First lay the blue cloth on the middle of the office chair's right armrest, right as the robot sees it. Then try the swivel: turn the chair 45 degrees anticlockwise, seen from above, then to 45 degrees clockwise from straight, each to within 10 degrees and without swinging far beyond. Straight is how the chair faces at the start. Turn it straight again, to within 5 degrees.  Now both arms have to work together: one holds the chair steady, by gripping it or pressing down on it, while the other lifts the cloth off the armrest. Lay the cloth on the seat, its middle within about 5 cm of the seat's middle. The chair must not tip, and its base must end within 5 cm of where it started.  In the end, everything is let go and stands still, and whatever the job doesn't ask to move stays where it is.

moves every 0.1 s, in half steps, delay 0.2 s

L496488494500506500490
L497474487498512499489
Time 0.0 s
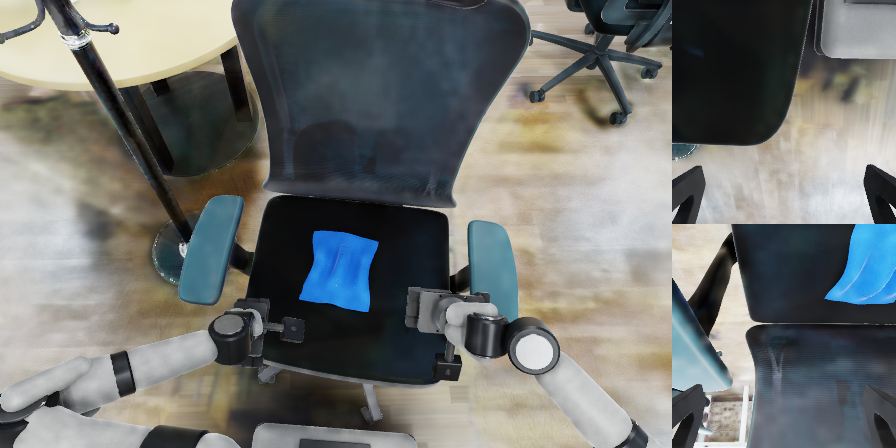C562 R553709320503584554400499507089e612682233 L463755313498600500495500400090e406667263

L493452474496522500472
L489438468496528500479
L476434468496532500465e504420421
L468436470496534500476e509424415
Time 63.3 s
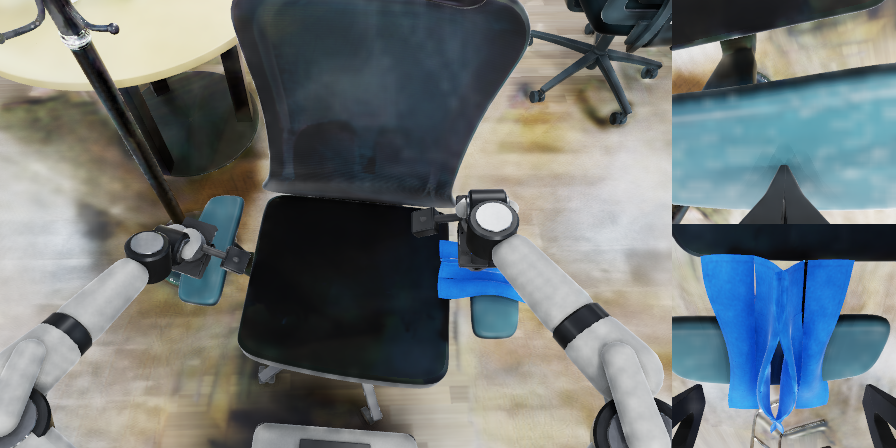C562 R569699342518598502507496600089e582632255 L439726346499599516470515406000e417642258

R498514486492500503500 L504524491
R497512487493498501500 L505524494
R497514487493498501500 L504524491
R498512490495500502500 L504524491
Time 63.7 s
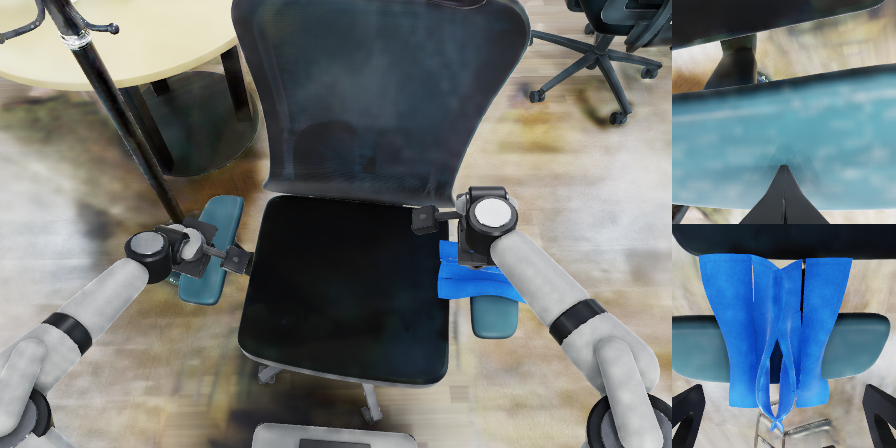C562 R569699342518598501509498600089e581631256 L439726347499599516470515406000e417642258

R496508494 L504524491
R500506496 L504524491
R500504496 L504524491
L504524491
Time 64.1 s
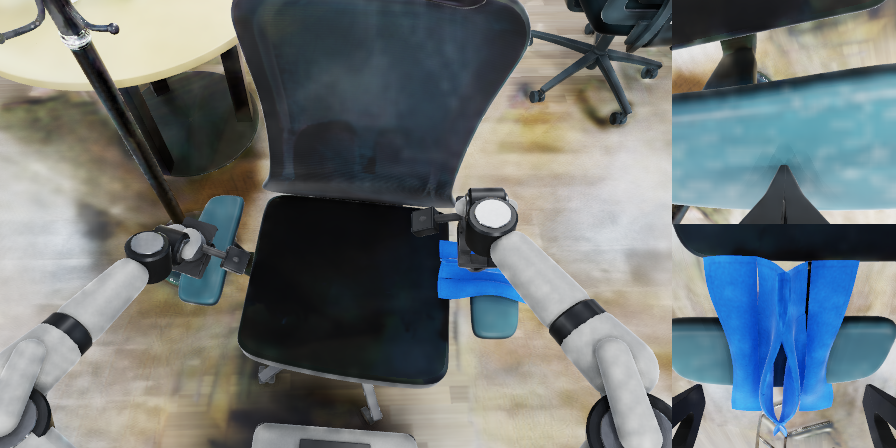C562 R569700342517599499508499600089e581632256 L439726347499599516470515406000e417642258

L504524491
L504524491
R512514499498500499495 L504524491
R524530496498500499495 L504524491
R531548496498500499490 L504524493
R534552499503500499490 L504524491
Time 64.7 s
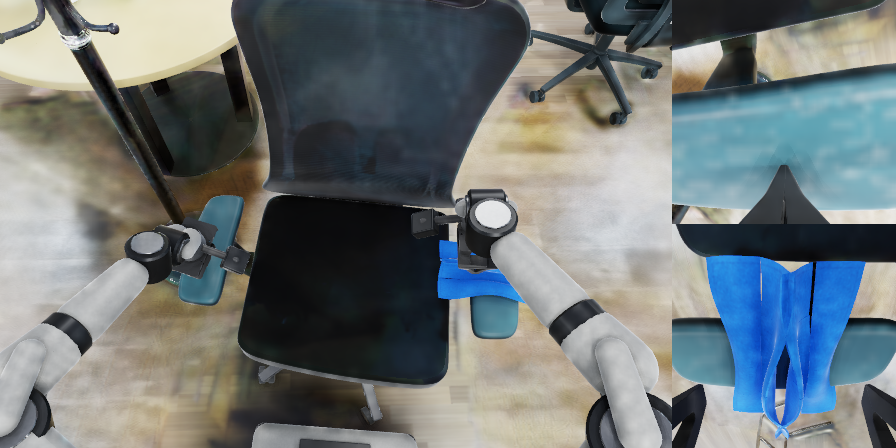C562 R570702341517599498508501600086e581632256 L439726347499599516470515406000e417642258

R523534503503500499490 L504524491
R513528504503500499490 L504524491
R510526507504498497490 L504524491
R513528506504500497490 L506524492
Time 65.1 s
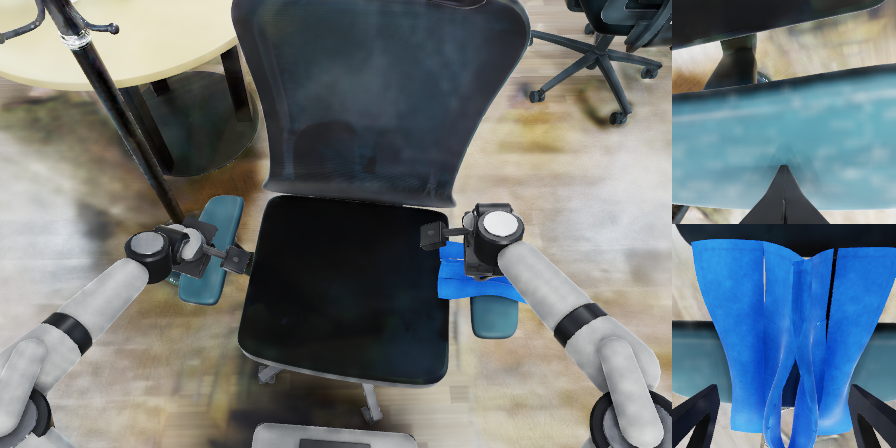C562 R574711340516599496509503600071e584635257 L439726347499599516470515406000e417642258

R510526503503500499492 L504524491
R506518505503500499495 L504524491
R507516504 L504524491
R509516504 L504524491
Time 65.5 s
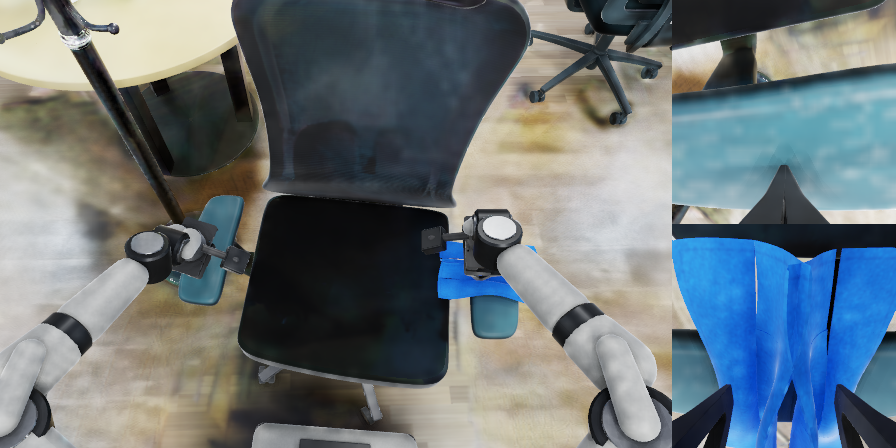C562 R575715340516599496508502600057e584636258 L439726347498599516470515406000e417642258

R509516504 L504524491
R506516505 L504524491
R506512505 L504524491
R507506504 L504524491
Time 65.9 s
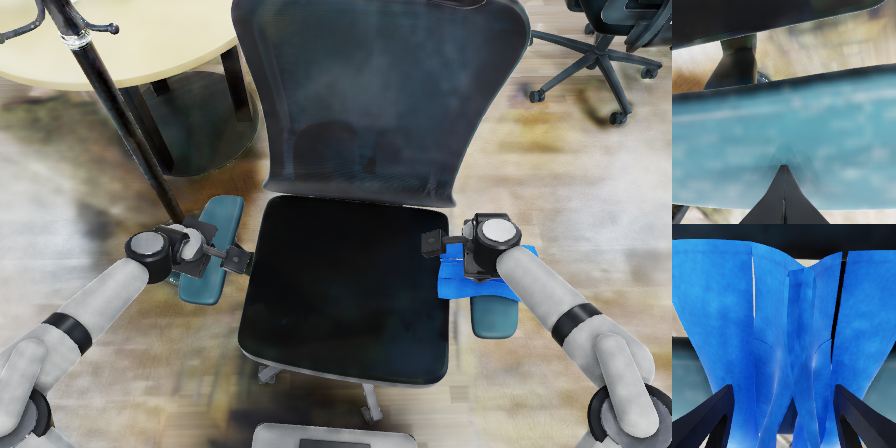C562 R576718340516599496508503600056e585637259 L439726347498599516470515406000e417642258

R505502503 L504524491
R504502504 L504524491
R504502504 L504524491
R504502504 L506524492
R504502502 L504524491
L504524491
